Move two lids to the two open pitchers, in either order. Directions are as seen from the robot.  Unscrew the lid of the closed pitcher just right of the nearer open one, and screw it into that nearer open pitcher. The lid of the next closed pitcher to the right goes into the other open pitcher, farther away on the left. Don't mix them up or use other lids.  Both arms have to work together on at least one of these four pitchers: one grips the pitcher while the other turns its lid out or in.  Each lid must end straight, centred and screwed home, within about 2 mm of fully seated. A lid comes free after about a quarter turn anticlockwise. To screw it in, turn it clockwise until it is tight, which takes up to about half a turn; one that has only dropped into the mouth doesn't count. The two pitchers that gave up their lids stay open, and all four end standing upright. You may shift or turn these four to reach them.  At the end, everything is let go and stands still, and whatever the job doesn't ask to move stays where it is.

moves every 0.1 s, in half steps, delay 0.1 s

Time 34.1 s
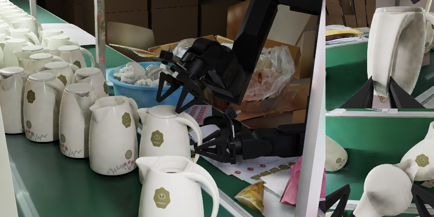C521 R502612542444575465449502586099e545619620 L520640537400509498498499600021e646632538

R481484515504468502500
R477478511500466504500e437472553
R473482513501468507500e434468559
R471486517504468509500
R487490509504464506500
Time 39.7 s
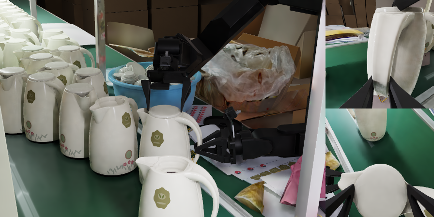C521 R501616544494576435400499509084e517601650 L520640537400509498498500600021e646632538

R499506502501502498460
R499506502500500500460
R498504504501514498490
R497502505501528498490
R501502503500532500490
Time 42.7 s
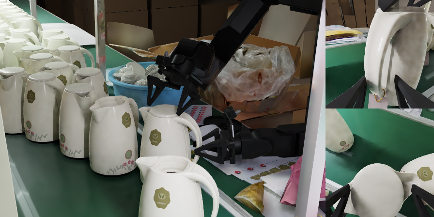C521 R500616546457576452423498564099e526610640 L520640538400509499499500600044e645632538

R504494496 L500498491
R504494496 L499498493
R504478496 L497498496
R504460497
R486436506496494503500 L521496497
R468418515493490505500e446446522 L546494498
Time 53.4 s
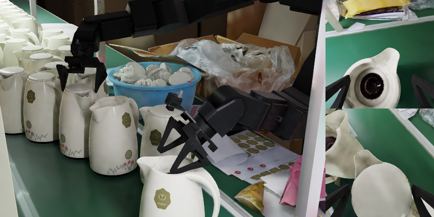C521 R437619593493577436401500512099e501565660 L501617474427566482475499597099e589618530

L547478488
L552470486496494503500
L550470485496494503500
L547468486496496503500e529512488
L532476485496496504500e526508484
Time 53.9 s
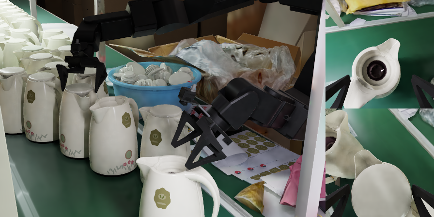C521 R437619593493577436401500512099e501565660 L509613474428567483475497597099e590619531

L525488481489496499500
L512492490494498499500
L507490495
L507492495
L507490495
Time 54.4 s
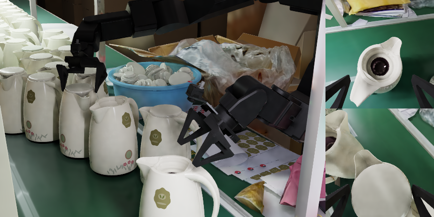C521 R437619593493577436401500512099e501565660 L512612473428567482474498596099e593620529

L507494495
L505498494
L504502496
hold
hold
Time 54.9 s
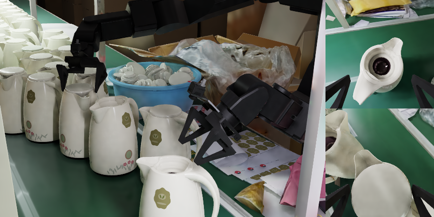C521 R437619593493577436401500512099e501565660 L512611472428566480473499596099e593620529

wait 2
L484512501
L471524503
L473528509
L473528509
L473524504
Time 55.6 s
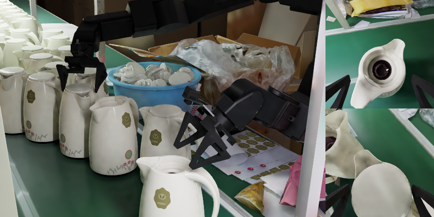C521 R437619593493577436401500512099e501565660 L509614471428566478472501596099e593620529

L472522506e500496487
L478518504e503496486
L484512501
L485512499
L482508500
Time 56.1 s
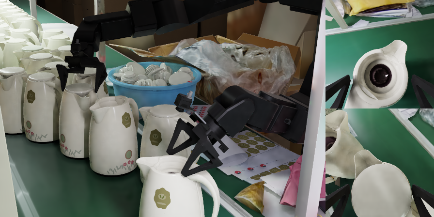C521 R437619593493577436401500512099e501565660 L506617471428566478472501596099e594620527

L482510500
L484508501
L486504497
L487500498
L489498499
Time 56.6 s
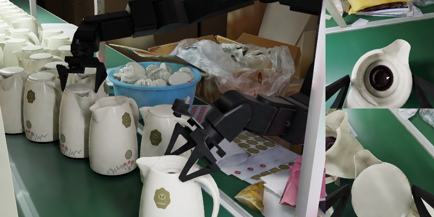C521 R437619593493577436401500512099e501565660 L505620471428567479472500596099e594619526

L491498500
L491498500
L491498500
L491498500
L493498501
L496498498
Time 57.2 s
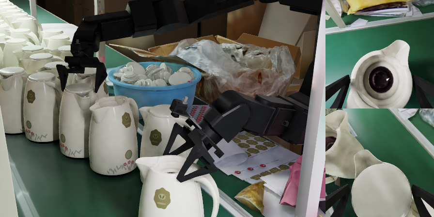C521 R437619593493577436401500512099e501565660 L504620471428567480473500596099e593619525

hold
hold
hold
hold
R500500500500500500460 L500498500500500500460
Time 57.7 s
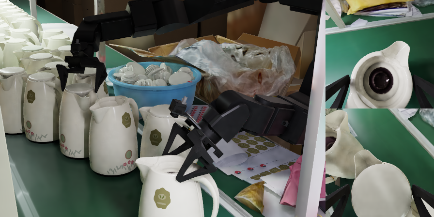C521 R437619593493577436401500512099e501565660 L503620470428567480473500596099e593619525

R500500500500500500460 L500498500500500500460
R500500500500500500460 L500498500500500500460
R500500500500500500460 L500498500500500500460
R500500500500500500460 L500498500500500500460
R500486500 L500484500
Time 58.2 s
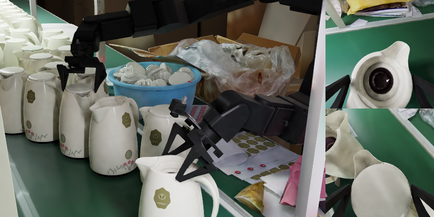C521 R437619593492576436401500512096e501565660 L503619470428567480473500596099e593619525

R499470502 L500468500
R500462500 L498458499
R497452496494500504490 L494446499497500505490
R500450491493508505490 L492444507495494509490
R505452485490516506490 L490444515495488513490
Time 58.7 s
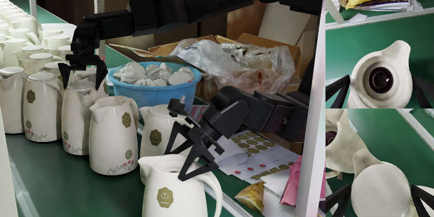C521 R437618596492580441401502515096e502566663 L505619470433571481472500596099e592618525

R517458484490516506490 L491452527495486511490
R521466486490518506490 L491466540497488510490
R520468492492520507490 L497478541498488508490e505516534
R519466498493522505490 L500480540496488507490e511516528
R518464500495524506490 L499476542493488505490
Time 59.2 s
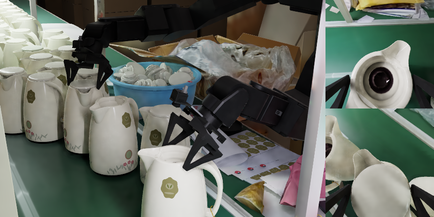C521 R440617596479579443407502537096e507575674 L505615474434570471459499591099e590620532

R518466505494526508490 L499470542495486506490
R521466506494526508490 L494468553497488510490
R522466509495528506490 L494470551495486509490e503512535
R522466509495530506490 L498474548495484509490e509512527
R521460508495530509490e526536515 L501476547493486505490
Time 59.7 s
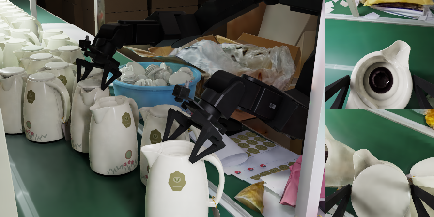C521 R445617599464580452421502562096e513582681 L507615481440570461445500584099e591622540

R525456504493530510490e525536508 L503472547495482506490
R528456494488532510490 L495470558497484510490
R537458485491528509490 L492470561497486510490e503506521
R540460482491526509490 L497474555498484508490e508506506
R539462486491526509490 L500476545493488505490
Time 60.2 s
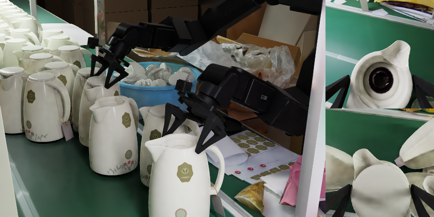C521 R451617606449580469446498584096e518590684 L508615491448570451431499572099e591624548

R539464489491526509490 L509474531493484505490
R537468489491526509490 L502474541496484507490e497500514
R539472489492524507490 L491476558500488509490e495498509
R536476487493522505490 L491476549495492506490
R532478485493520505490e486494479 L503484535496488503490
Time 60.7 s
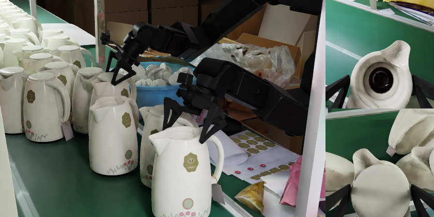C521 R459615610441579486474498596095e521595681 L511613498457568441420501560099e592625549

R522476475493508505490e486490484 L497492532501494503490e499500493
R514468473496506507490 L489492539502498505490e500498487
R501452485493518514490 L493486532494496504490
R503456472492518512490 L507486517495486502490
R503464463492506507490e471474469 L500492522499494502490e498498490
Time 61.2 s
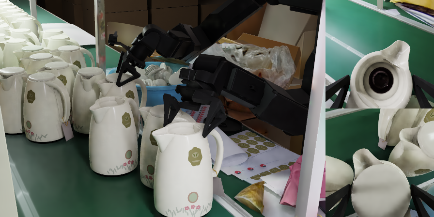C521 R464616613439579498492496600095e519594679 L512613502463568436414502551099e591624550

R500468464492508507490e464466469 L491492536501496503490e494496495
R491462482495508509490 L488484523496502504490
R481464488497502510490 L497482501496500504490
R485484490496500507490 L496498503497502505490
R488500489495500506490 L497514501497500505490
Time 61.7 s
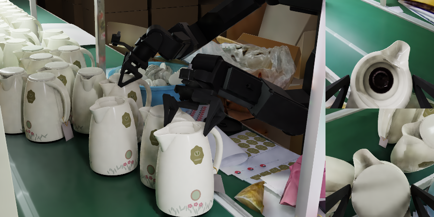C521 R466616609438579500498498600095e515591675 L512614506466568436412501548099e591624549

R492512489496500504490 L501526503
R498520490 L501532507e518506482
R499512484493500501490e498502490 L500518504e514504473
R502510483494500499490e494496490 L498502499493504501490
R507506486
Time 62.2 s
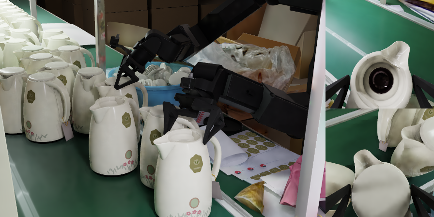C521 R464618610435576499498500600095e517593675 L512619507465568435412500548099e593625547

R506506488
R505506489499498497514 L501502503500502500514
R507506490499498497506
R507506490499498497505
R505504491
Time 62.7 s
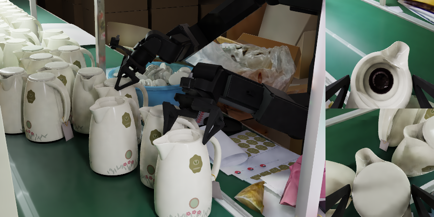C521 R464619609435576499498499600098e516592675 L512619506464567435412500548099e593625546

R502500492
R502500492
R502500492
R502480492 L499480502
R501462494 L499462502
R494448495499496506500 L499446497
R492446498498494508500 L496434496
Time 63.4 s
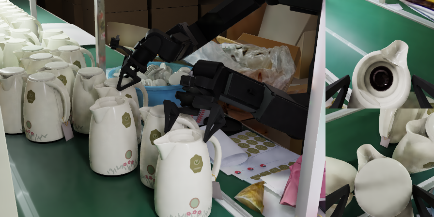C521 R465617608438579499498500600100e515590674 L512617507465569436413501549099e593625546

R495462506499490506500e486462522 L496452496497498505500
R493472510502486505500e491464531 L497478496
R491476518504492506500 L499494497
R493482514 L499496497
R495486511 L501496498
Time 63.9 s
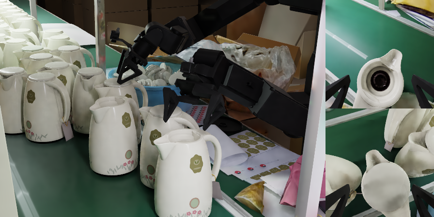C521 R465613607437578494490500599100e513586676 L512610507464567436413500549099e590623545

R495488511 L501496498
R495488511 L498496499
R495488511
R495490511
R495492506
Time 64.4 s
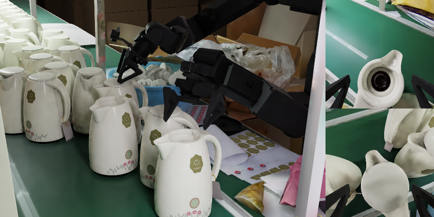C521 R465612607437577494490500599100e513585677 L512610507464567435413500549099e590623545

R496494503
R497494501
R497496501
R497496501
hold
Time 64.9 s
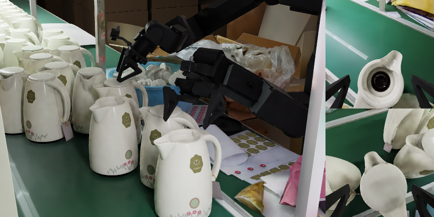C521 R465611608436577494490500599100e513585677 L512610506464567435413500549099e590623545

hold
hold
hold
L501488525500514504460
L501474552499528511460
L503470573498534517460
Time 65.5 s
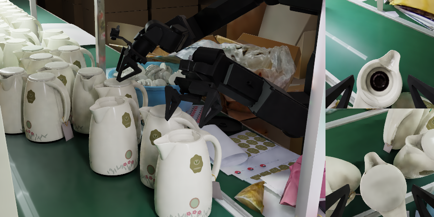C521 R465611608436577494490500599100e513585677 L511608509460566437415499553076e590623545

L510486583499534515467
Re492480503 L510496581500536513483
Re489478504 L510494579497536514494
L514496574495534513500
R506508496 L515502577498534513500
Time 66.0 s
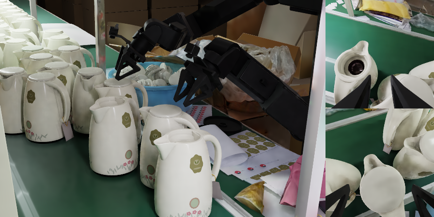C521 R464610608436576494490500600100e511582678 L510603528434559453436489576031e598627547

R508512497 L514504579498534513500e546514476
R506510496 L511506580498536513500e541510467
R504506497 L512506578495536511500
R504506497e493484501 L517512578499534511500
Re493484501 L515512555501524507500
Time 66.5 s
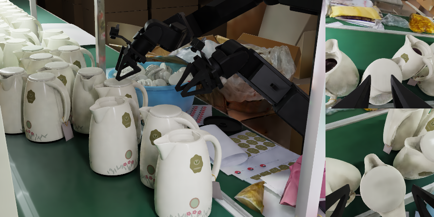C521 R465611608436577493490500599100e511582678 L510603546417549474462484591031e605630544

R493500505 L515516541498520504500e526502471
R486504511 L511512546499522506500e522500466
R491518513 L512512551496524507500
R495520513499506497500 L511506535500514504500
R500526513501506494500 L515518528500512500500
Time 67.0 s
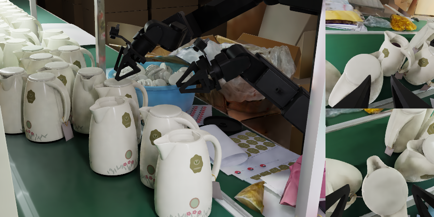C521 R463610607434575492488500599100e511581678 L510604557410543488479482596031e610630540

R498522513500506496500 L512520529499514502500
R496522512500506496500 L515524528500514500500
R499522511500504496500 L514524525501512498500e518500478
R499522511502504496500 L513520522500510500500e515498479
R499522511501504494500 L512516522497512501500
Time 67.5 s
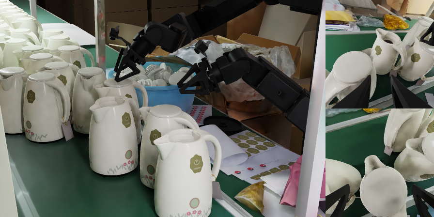C521 R463611608434575492489501599100e512582678 L510606562408540495487482598031e612630539

R500522509501504494500 L510518521500512500500
R499522511500506496500 L510518521500510500500
R499520511 L511518514499506497500
R500520509 L512518513500504496500
R498518508 L512518508500504496500
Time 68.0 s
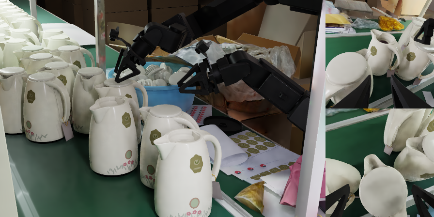C521 R463612608434575492489500599100e512582678 L510606564407537499492482598031e613630537

R498518508 L512518508500504496500
R500516504 L512518508
R502508501 L512518508
L510514507
L504506504
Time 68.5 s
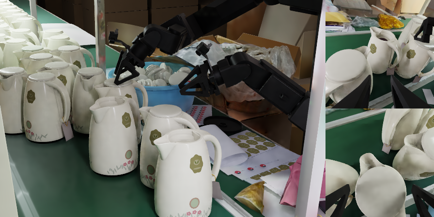C521 R463614609435576494491500600100e512583678 L511608565408539500493483598031e614630536

hold
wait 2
L496502507499502502500e498500499
L483504521496508504500e490496497
L466512541490518506500e476492495
L446524558484524510500e462488490
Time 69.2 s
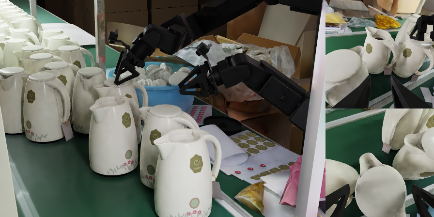C521 R463614609435576494491500600100e512583678 L510609569407537505499484599031e613630536

L433526571480530512500e446482486
L429534587481538515500e436476485
L433544598483542516500e432474488
L441556600485544512500e429470489
L451560601491546513500e426466492
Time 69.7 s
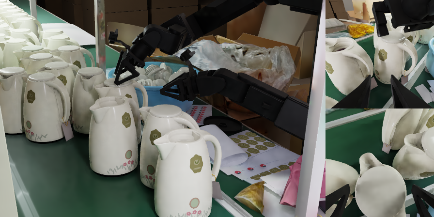C521 R463614609435576494491500600100e512583678 L498618590409525533534500594031e603626532

L459558594495546513500e423462493
L470562581498544508500e424458495
L477560560502540505500e428458497
L481552542503534504500e434458498
L483544525504528502500e439460501
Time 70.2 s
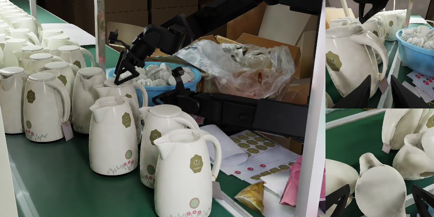C521 R463614609435576494491500600100e512583678 L494632610428514568569504573031e588617528

L484534514506524501500e447462502
L484522505507518499500e455468504
L484514501504510500500e464474504
L485500504e475482505
L488492510e483488507
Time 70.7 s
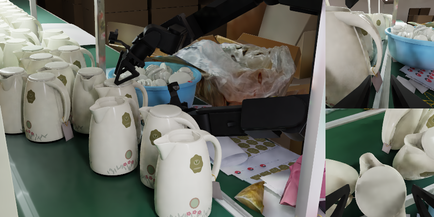C521 R463614609435576494491500600100e512583678 L494640611440510579580499561031e580611527

L489484512
L489482512
L487482512
L487482512
L490484511
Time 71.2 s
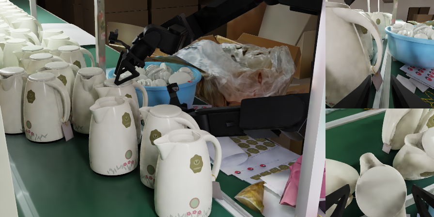C521 R463614609435576494491500600100e512583678 L493640611440510580580499560031e579610527

L496492507
hold
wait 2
Le480476490
Le460454482
L504506497492506503500e455444477
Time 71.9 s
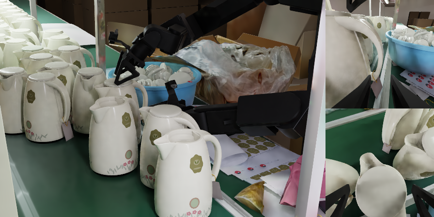C521 R463614609435576494491500600100e512583678 L492638613440507580580498560031e576608528

L501504489
L501510485
L497506483
L499502493
hold
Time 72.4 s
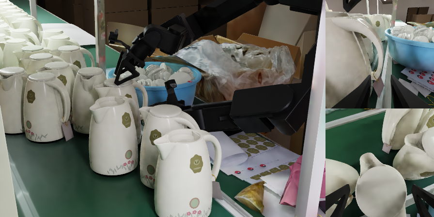C521 R463614609435576494491500600100e512583678 L492639613441509580580500559031e572602526

hold
L496492498
L496494498
hold
hold
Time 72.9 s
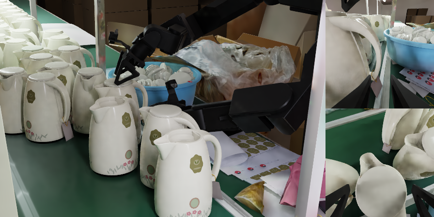C521 R463614609435576494491500600100e512583678 L492638613441509580581500559031e571601526

hold
hold
L485504517
L469508538
R500504500500500500487 L459512551498498499500
R500506500500500500487 L463502569
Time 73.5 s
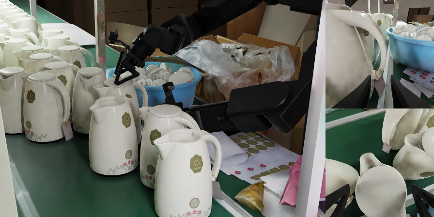C521 R463614609435576494491500600097e512583678 L489640614440509579580500560031e569601529

R502518501501498498493 L470504554500500500500
R501528503 L470512537
R504526504 L479512523
R505516503 L485506521
R504510502 L493500519
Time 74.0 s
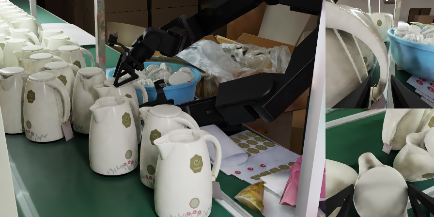C521 R462616609435575494491500600086e513585678 L483641622439509579579499561031e563599540

R504510502 L495498518
R505510503 L500496518
R505510503 L500496518
R504510502 L500496518
R504510502501500498460 L500496518500500500476
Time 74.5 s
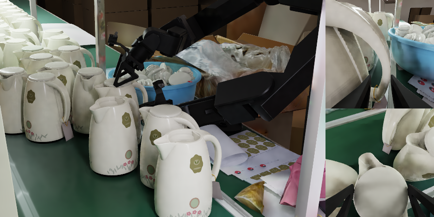C521 R462616609435576493491501600086e513585678 L482642623439509579579500561031e563599541

R506510501501500498460 L501496516500500500476
R506510501501500498460 L502498510500500500488
R506510501501500498460 L502500505502500501493
R504508500501500498460 L504498506502500501493
R504508500 L502500505500500500493
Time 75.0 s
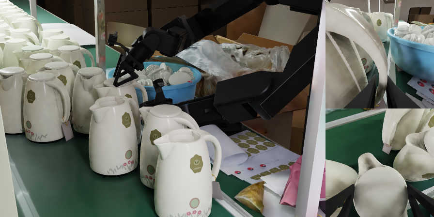C521 R462616609435575493491501600083e513585679 L482641624439509579579500561015e562599542

R506502501501492498490 L500498504
R508498502501484498490 L500498504
R510500503501480498490
R510500503500480500490 L504500497
R509500505500472500490 L504500497
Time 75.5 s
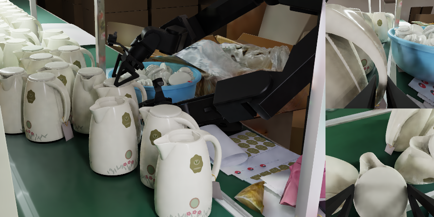C521 R462616609436576488482500598083e515585682 L482641625439509578579501562015e562598543

R509500505501466498490 L504500497
R510500507501464498490 L504502497
R507500508500464500490 L502502496
R500500500500500500490 L500500500
R500500500500500500490 L500500500500500500495
